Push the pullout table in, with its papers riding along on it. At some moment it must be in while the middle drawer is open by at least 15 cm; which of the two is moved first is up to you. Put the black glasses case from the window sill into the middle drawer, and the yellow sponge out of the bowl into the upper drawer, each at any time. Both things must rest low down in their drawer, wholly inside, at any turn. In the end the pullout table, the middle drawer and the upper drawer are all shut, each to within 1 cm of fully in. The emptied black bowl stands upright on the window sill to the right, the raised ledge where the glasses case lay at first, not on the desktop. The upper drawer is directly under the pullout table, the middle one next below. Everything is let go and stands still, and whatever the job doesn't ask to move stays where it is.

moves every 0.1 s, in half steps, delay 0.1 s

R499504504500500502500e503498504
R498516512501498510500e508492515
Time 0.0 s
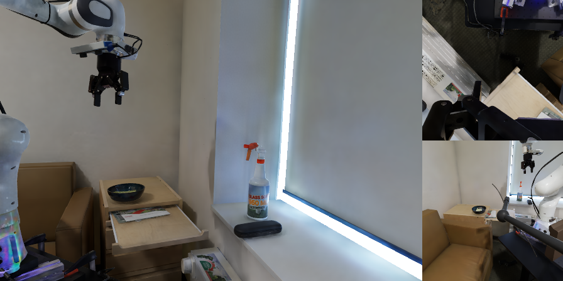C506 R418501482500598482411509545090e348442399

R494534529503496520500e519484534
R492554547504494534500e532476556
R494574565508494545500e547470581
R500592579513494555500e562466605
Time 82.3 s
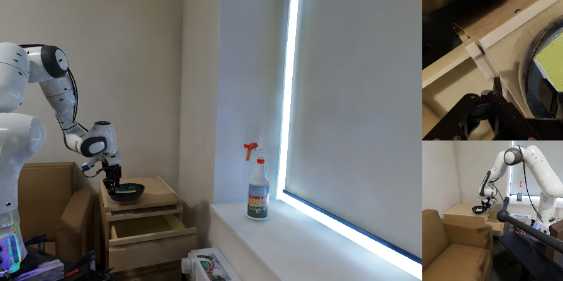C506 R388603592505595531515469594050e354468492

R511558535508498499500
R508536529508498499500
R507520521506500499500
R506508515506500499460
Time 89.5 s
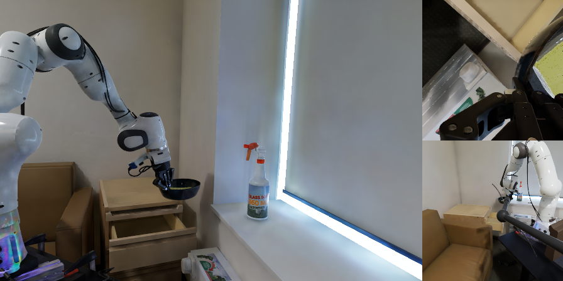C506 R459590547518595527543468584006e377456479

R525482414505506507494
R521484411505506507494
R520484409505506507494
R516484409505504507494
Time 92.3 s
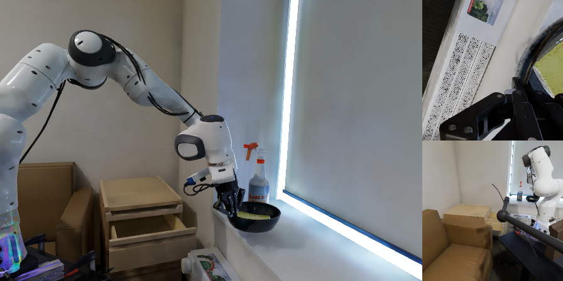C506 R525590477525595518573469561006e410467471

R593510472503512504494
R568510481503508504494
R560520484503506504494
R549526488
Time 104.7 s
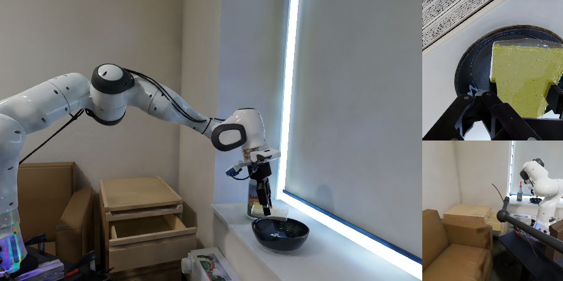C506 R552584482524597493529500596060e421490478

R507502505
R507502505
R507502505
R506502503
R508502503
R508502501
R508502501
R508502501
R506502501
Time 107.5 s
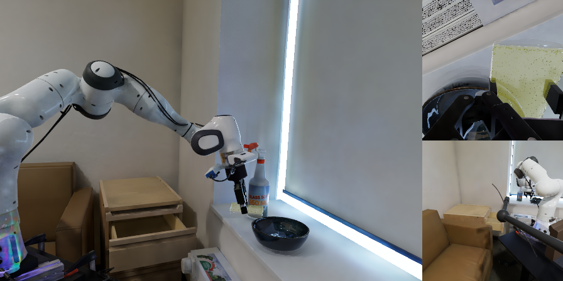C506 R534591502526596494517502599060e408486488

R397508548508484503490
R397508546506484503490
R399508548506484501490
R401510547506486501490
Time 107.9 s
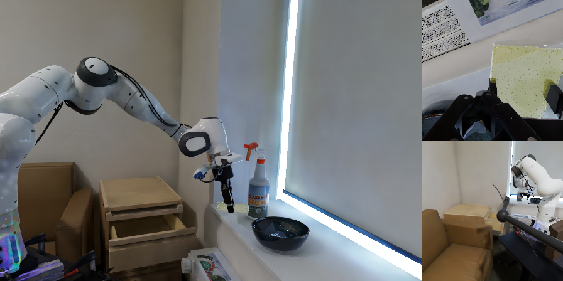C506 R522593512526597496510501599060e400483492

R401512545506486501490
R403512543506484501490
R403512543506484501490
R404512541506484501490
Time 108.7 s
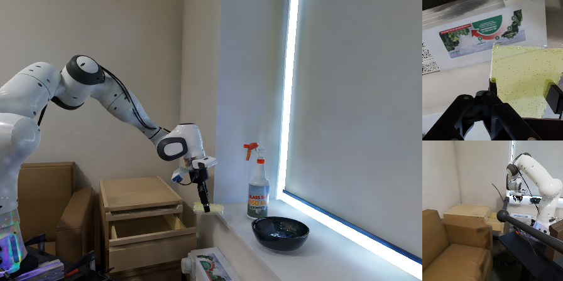C506 R500600530526597501497500600059e386480496

R408514538506484501490
R410516536506484501490
R412516536506486501490
R412516536504486501490
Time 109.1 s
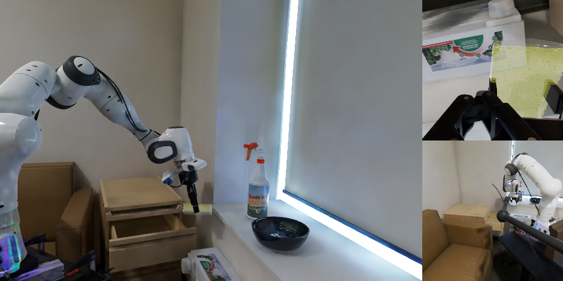C506 R488604539525597504490498599059e381480498

R414516536504486499490
R416516535504486499490
R418518533504486499490
R420520533504486499490
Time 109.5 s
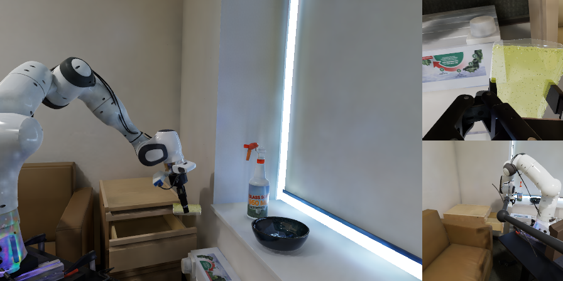C506 R477608548524597507484497599059e376481499

R422522532502486498490
R426524532502486498490
R428526532502486498490
R429528531501486496490
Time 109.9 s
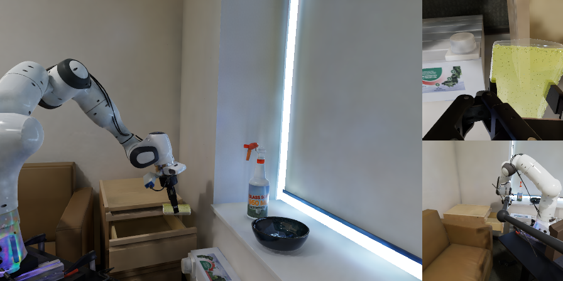C506 R465612557522597510477495597059e371482500

R432528533501486496490
R434530535501486496490
R436530539501486496490
R439530542501486496490
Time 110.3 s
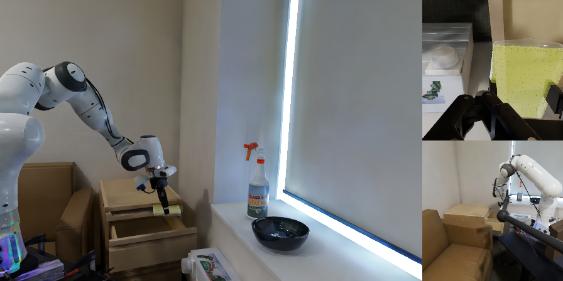C506 R453616564521597512471494595059e366483502

R439530544501486496490
R441534544501486496490
R443540544503488496490
R451552539503490494490
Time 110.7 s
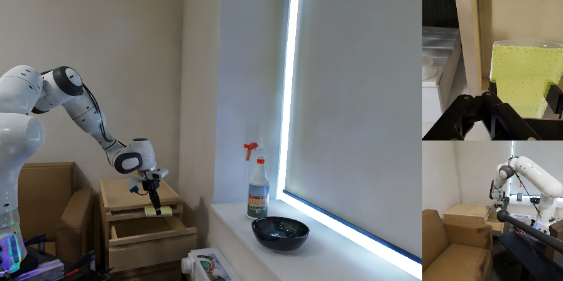C506 R442621572519597514463494593059e362487503

R458564534503492494490
R473580522501494494490
R486590514501496494490
R501596504
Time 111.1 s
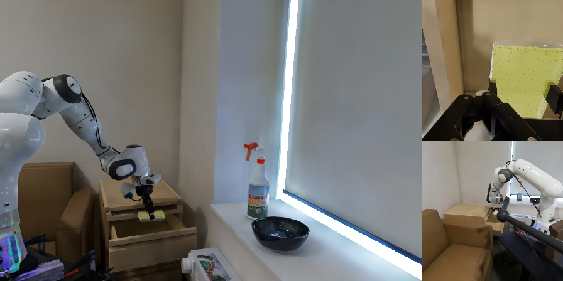C506 R434630578519597516459493591059e360494506

R510600501
R516600498
R520600499
R520594501
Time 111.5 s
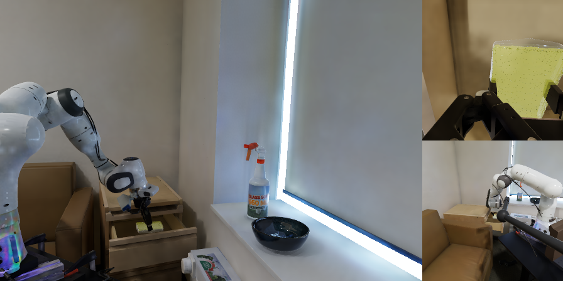C506 R432644578520597515459494591059e361505508

R518584502
R516570502
R514558502
R512546502
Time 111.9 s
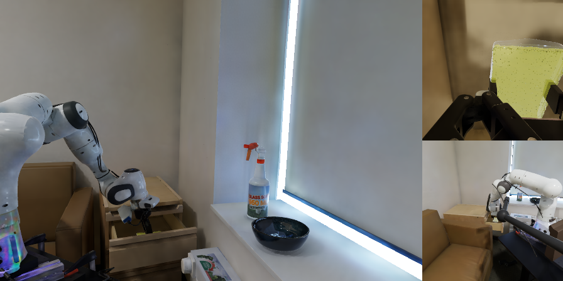C506 R433657578520597515459494591059e363516509

R512538502
R512528500
R512524498
R512522498
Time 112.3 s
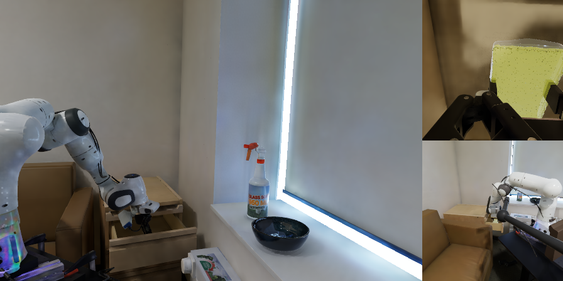C506 R433662579520597515458494590059e364521509

R512520496
R512522496
R511520494
R511514494
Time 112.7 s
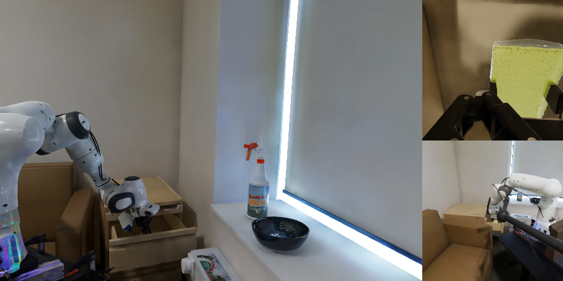C506 R433665579520597515458494590059e365524509

R511508494
R511504494502502498520
R509502495502502498520
R509500493502502498520
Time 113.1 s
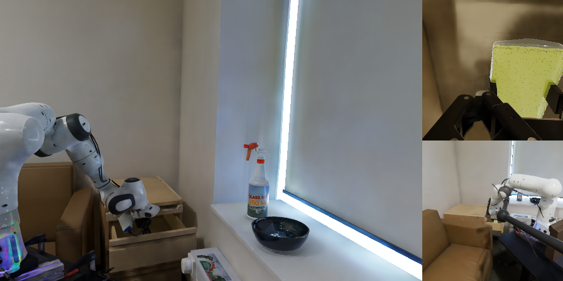C506 R433667579520597516458494591063e365526509

R507500495502500498513e506496501
R503500496
R499500496
R497498496
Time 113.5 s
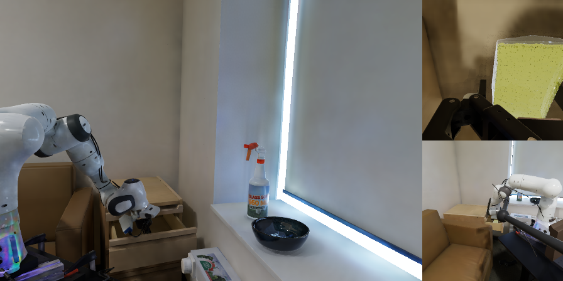C506 R435667579521596517460493591080e366526509

R498498498
R498496498
R498496498
R498496498
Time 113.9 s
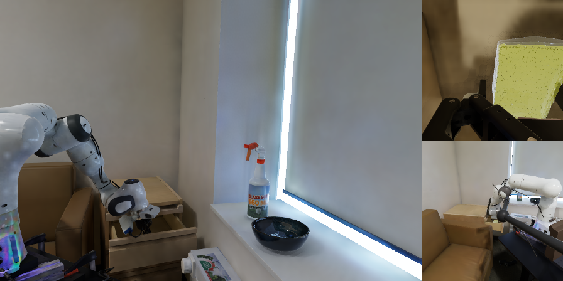C506 R434667579521596517459493591080e366526509

R500496498
R500496498
R500496498
R498496498
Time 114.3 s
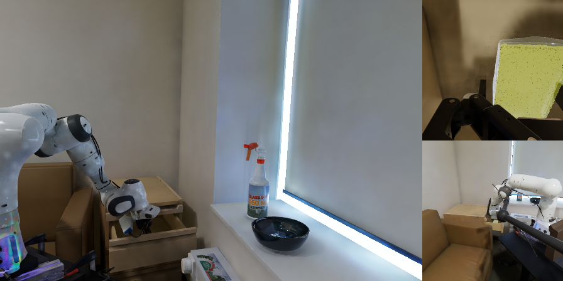C506 R435667579521596517458493591080e366526509

R498496498
R498496498
R497498496
R497498496
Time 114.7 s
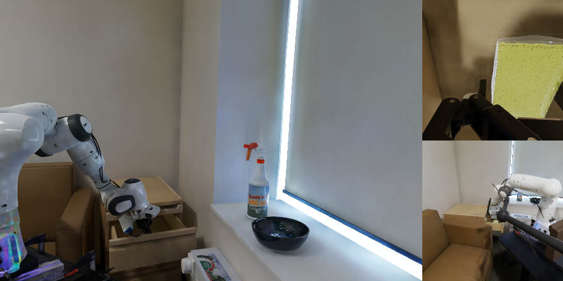C506 R435667579521596517458493591080e366526509

R499500496
hold
hold
hold
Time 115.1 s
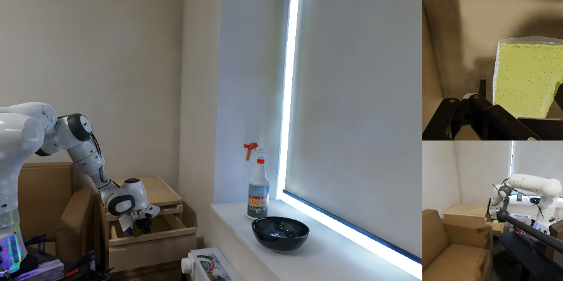C506 R434667578521596517458493591080e366525509

hold
R498462500
R498424500
R498380500
R496348497
R492332487496498503500
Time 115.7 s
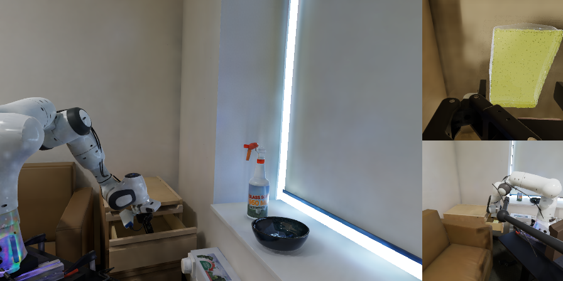C506 R436657580522596518459492591080e366518509

R486330474495498507500
R486368441497498523460
R487406415497496537460
R492448396498496549460e569390461
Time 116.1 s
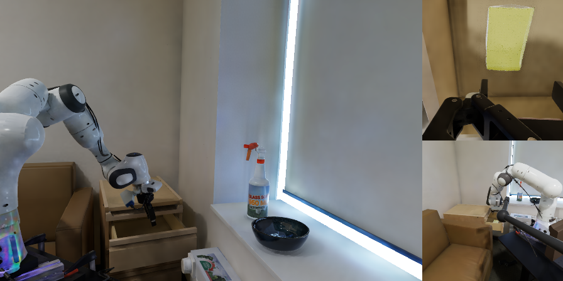C506 R435635578518597518458491590071e364498507

R498472395503496554460e592414460
R501482401507498556460
R498486409509498555460
R497486416509498555463
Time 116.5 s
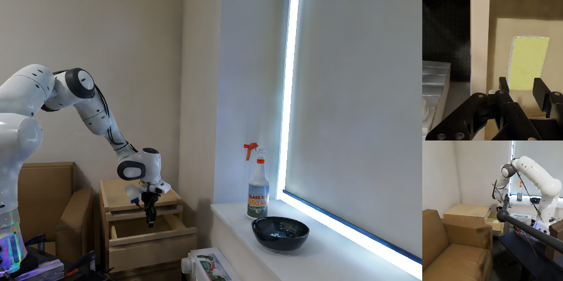C506 R436632561492598516459482590032e375485501

R498486422511498555473
R500494425515500552483
R504502425519500550492
R506526439530504541500
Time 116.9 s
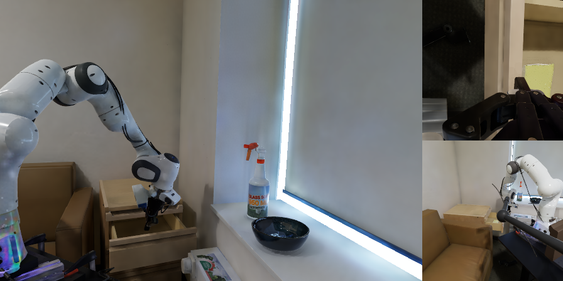C506 R435631546465592518464469588000e390482496

R508546455540508531500
R508568481548514514500
R508584497551516503500
R507592509552518495500
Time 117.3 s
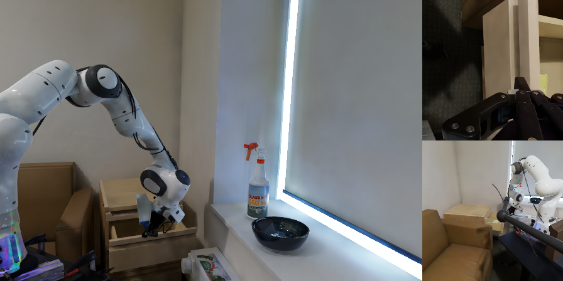C506 R434635538452580536473447580000e403484490

R512592513547518490500
R520574512535516489500
R523566509529514490500
R528558510527514490500
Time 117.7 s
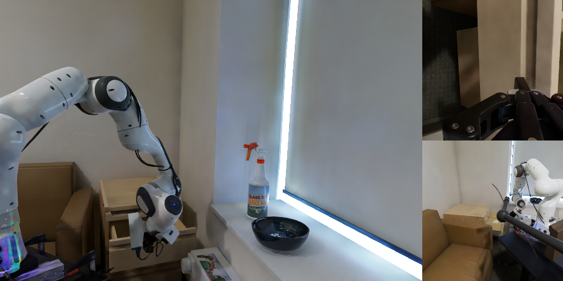C506 R432645538456570556476431568000e412491488

R528554514525514493500
R530552512523512493500
R529548508517510494500
R529546508516510496500
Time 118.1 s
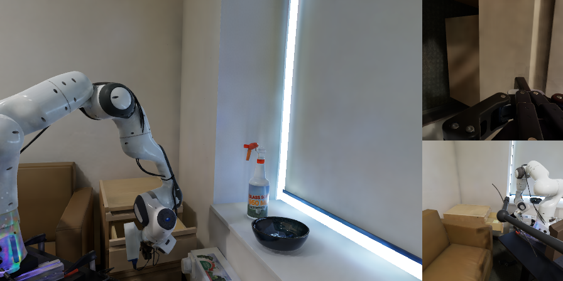C506 R432649539461564566476424560000e416496486

R529544508516510496500
R529544508516512496500
R529546506516512496500
R529544504514510496500
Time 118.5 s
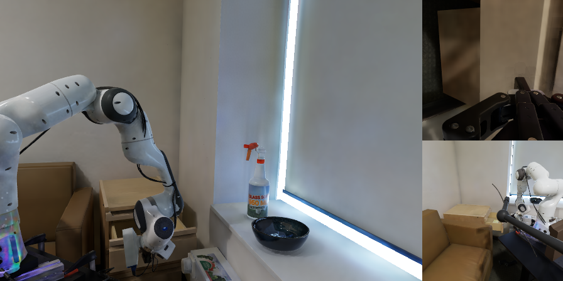C506 R432652540463560571476420556000e418499485

R529540502510508497500
R529534502506508497500
R529530502504508497500
R527528503502508498500
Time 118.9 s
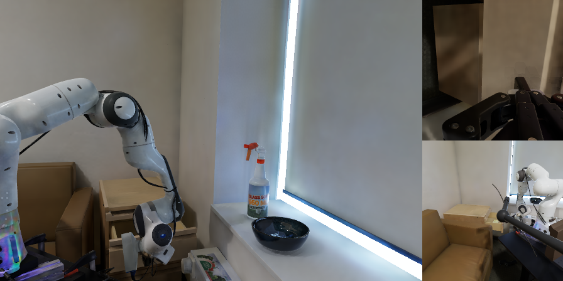C506 R432654541464558573476418553000e420502484

R522524499502506498500
R516520496
R509512495
R506504497
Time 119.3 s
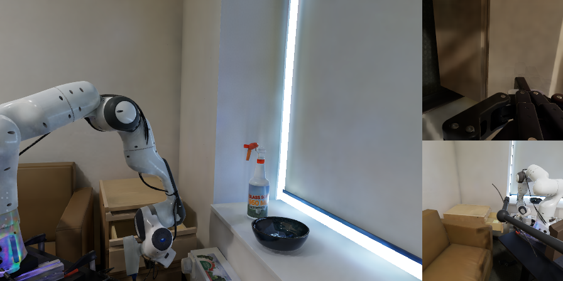C506 R435657541467557575477418553000e421505484

hold
R500494500
R498494500
R496496499
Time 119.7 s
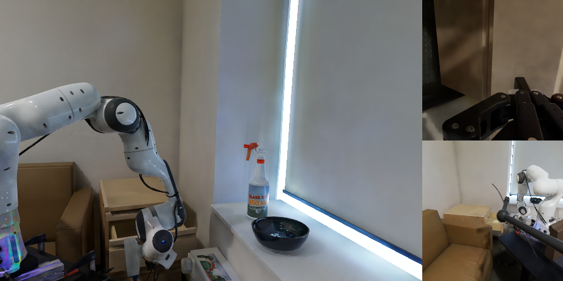C506 R436657541467557575477418552000e421506484

R496496499
R496496499
R496496499
R496496499
R496496499
R490496513
R483496526
R481496537
R479496541
R482500545
R486502544
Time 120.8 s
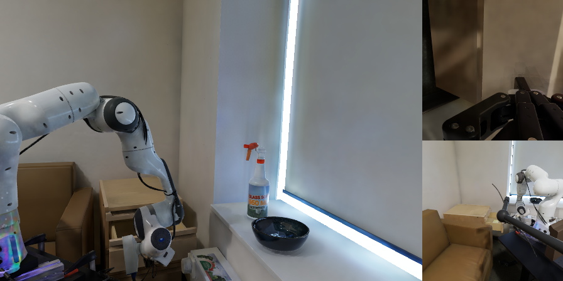C506 R433656545466556576477417551000e419506486

R482504559
R474504578
R466504595
R461504606
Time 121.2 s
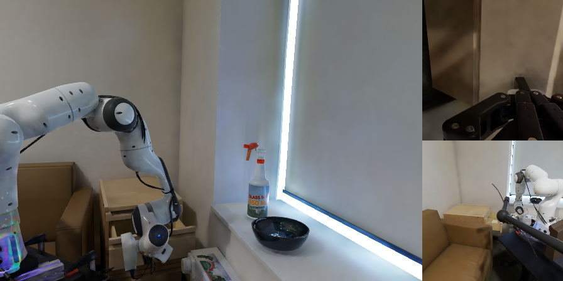C506 R430656551467557575476418552000e416506488

R458504612
R458504612
R460508610
R462512608
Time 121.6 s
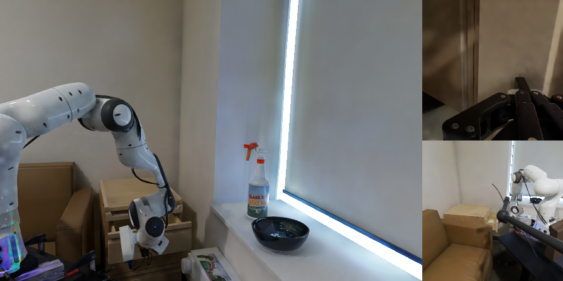C506 R424655563467558575475418552000e412506492

R463514606
R463514606
R463514604
R467514599
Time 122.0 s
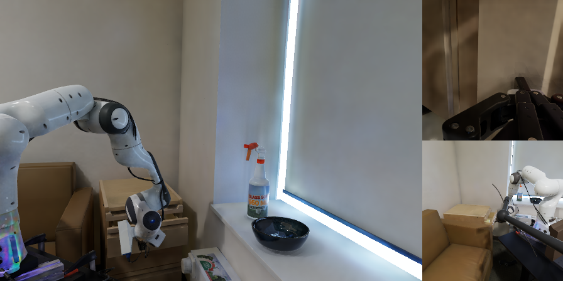C506 R419655576467558575475418552000e407509496

R472516582
R477516572
R482516563
R488516548
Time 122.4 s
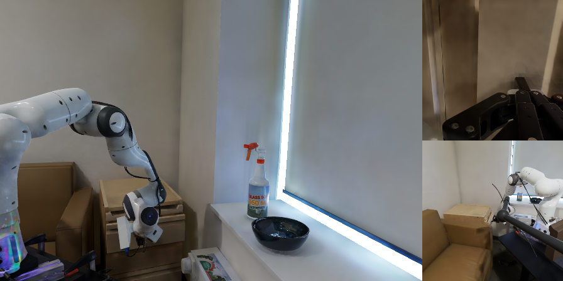C506 R415655586466558574475418552000e403512499

R492516543
R493516539
R494516533
R494516533
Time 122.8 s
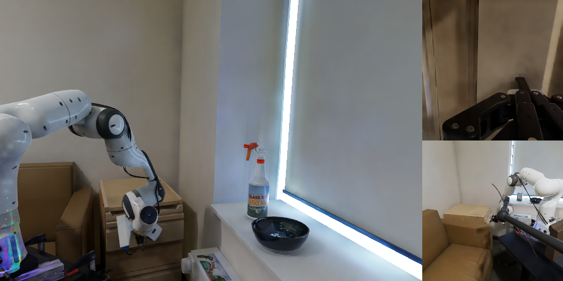C506 R413655590466557575475418552000e402513499

R494516533
R494516533
R495516535
R493516537
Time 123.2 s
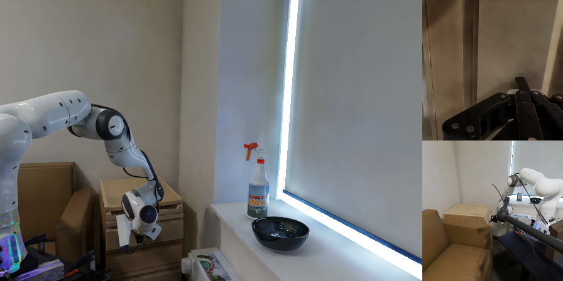C506 R412655591466557575475418552000e401514500

R493516535
R496516531
R497516525
R499516520
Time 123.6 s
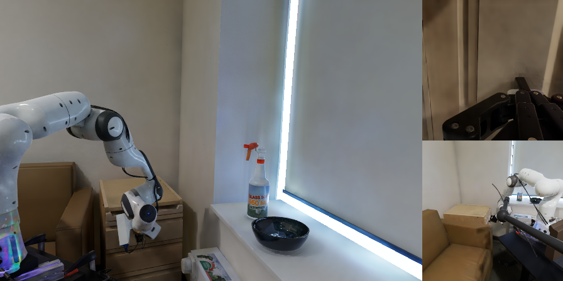C506 R411655594466557575475418552000e400515500

R500516518
R500514518
R500512516
R500508514
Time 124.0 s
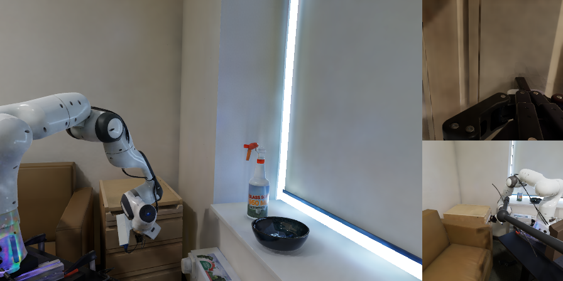C506 R411656594467558574476418553000e400516501

R498504512
R498500512
R496498513
R495496511
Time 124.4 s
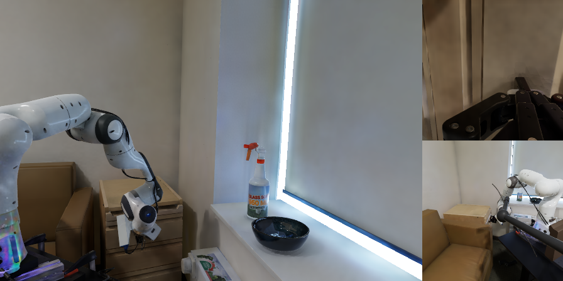C506 R412657595467558574477419553000e400517501

R495496511
R495496511
R495496511
R495496511
R495496511
R495496511
R506492487498500500540
R515488464496500499540
R524480440494500497540
